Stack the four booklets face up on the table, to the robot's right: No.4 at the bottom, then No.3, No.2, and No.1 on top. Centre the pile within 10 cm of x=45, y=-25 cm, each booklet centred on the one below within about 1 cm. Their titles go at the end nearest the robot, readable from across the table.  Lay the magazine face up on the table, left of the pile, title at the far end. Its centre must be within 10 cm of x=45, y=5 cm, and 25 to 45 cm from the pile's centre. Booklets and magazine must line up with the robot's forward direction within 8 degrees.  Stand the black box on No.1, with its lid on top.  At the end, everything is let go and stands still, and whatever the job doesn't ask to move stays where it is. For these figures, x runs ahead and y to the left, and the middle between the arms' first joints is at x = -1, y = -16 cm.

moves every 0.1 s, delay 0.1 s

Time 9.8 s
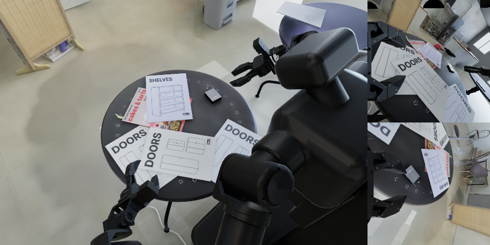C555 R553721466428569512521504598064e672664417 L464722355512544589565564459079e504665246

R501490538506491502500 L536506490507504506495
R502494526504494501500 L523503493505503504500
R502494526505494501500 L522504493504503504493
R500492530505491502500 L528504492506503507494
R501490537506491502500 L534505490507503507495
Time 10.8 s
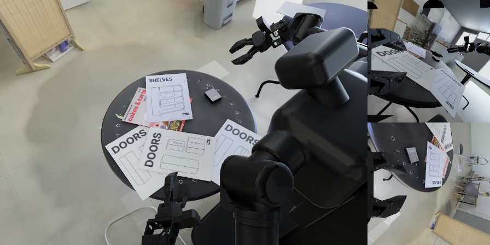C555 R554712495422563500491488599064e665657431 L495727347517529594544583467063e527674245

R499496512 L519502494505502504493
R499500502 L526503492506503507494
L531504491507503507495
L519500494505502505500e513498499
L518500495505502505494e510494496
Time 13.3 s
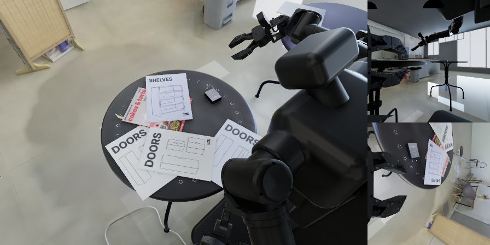C555 R554711500421562500488485598064e662658433 L545744341535500594500600500045e546674246

L502498508e494500499
L503499507
L502499508
L501498506
L500498503
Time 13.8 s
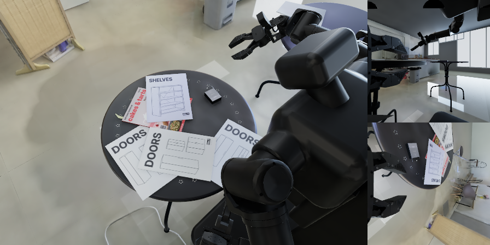C555 R554711500421562500488485598064e662658433 L546744345535500594500600500045e546674246

hold
hold
hold
L500499501500500500460
L500499501500500500460
L500499500500500500465
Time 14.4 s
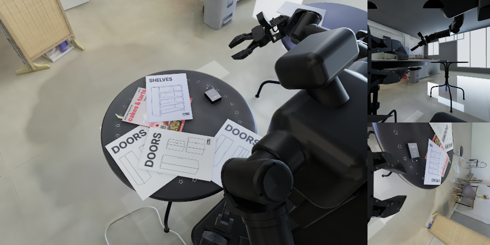C555 R554711500421562500488485598064e662658433 L546744345535500594500600500015e546674246

L500500500500500500485
hold
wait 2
L500489499498500493499
L499478500495500486499
L498473499495500484499
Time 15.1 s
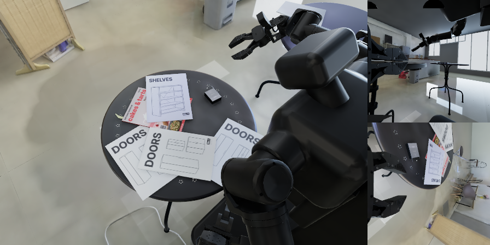C555 R554711500421562500488485598064e662658433 L546739346534499594511599497002e545674246

L498473498495500484499
L499473498495500484499e494494494
L499474499495501485499e493493493
L510482495496501490499
L519489492498500494499
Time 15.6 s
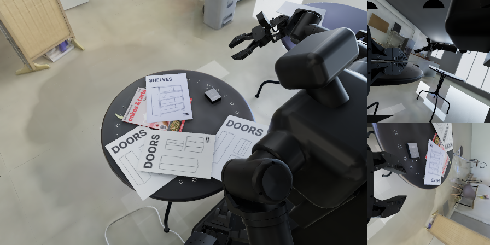C555 R554711500421562500488485598064e662658433 L546727345535499594535593488002e545670243

L528493491499500496499
L532496490
L534498490e511481491
L534498490e508480490
L532490490
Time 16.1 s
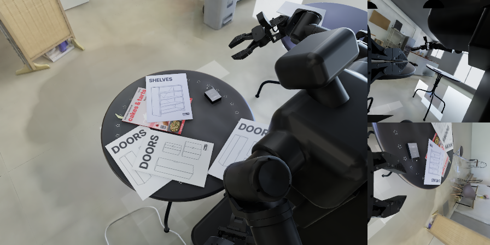C555 R554711500421562500488485598064e662658433 L561726340534499594538592487002e552663240

L527483491
L506482509501497503499
L489487525501495506499
L483489526502495505499e497500499
L482494526502495505499e492504499
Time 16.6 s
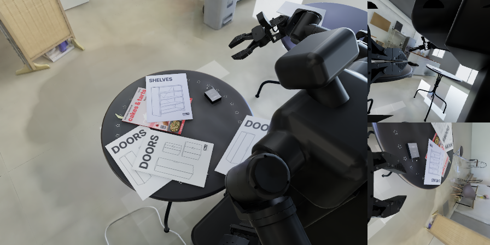C555 R554711500421562500488485598064e662658433 L564720343531501595534593488002e557657238

L483498528501496506499
L481497533501495507499
L487496522501496505499
L486496522502496504499e493507501
L482499527501495505499e489510502
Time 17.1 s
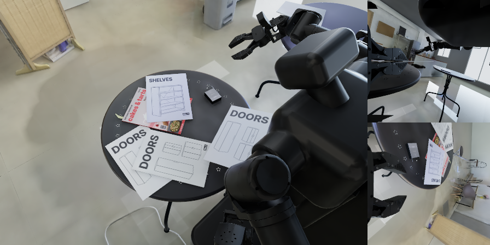C555 R554711500421562500488485598064e662658433 L556721357522504597525596490002e557662241

L480497532501495505499
L488496521501497503499
L485496521501496503499
L481498526500494504499e493512506
L477496532502493505499e489515507
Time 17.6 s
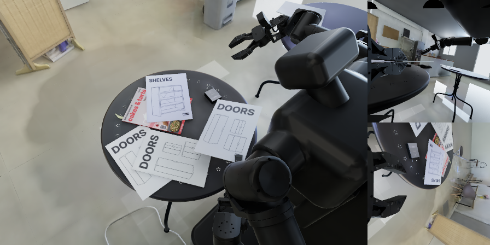C555 R554711500421562500488485598064e662658433 L546721370513507599518598491002e555667244

L489496520502497503499
L487497520501497502499
L481500526499495503499
L476498531500494504499e491518513
L485497520501496503499e486511505
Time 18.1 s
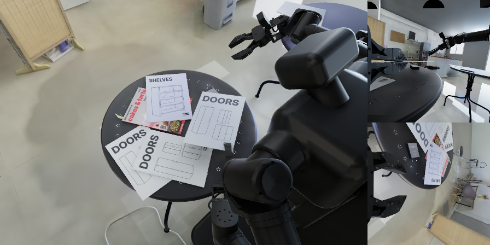C555 R554711500421562500488485598064e662658433 L538722382504508600512599492002e553674249

L487497519501497502499
L483500525500495502499
L476498531501493503499
L485498520501496502499e486512508
L485498519500496501499e482511506
